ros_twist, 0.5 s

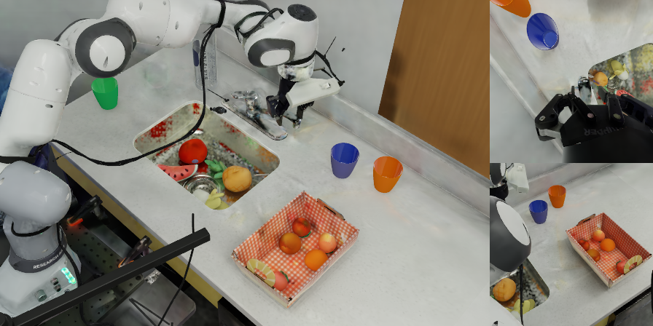R 682 -184 132, -2 1 -100, -92 40 2, 58. Camera -265 -872 1288, 49 44 -75, 67 -74 0

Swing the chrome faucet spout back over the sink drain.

twist: {linear: {x: -0.118, y: 0.057, z: 0.001}, angular: {x: 0.02, y: -0.11, z: -0.61}}
gripper: {position: 0.058}
